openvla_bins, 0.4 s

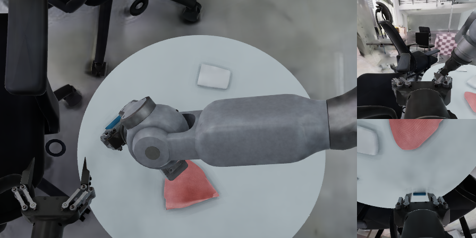R -126 11 1082, -34 -4 94, -70 68 -22, 53. L -209 72 935, 0 -79 61, 100 0 0, 89. Camera 1051, 0 -31 -95

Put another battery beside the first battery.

150 119 102 129 130 132 150 128 128 128 128 128 128 255
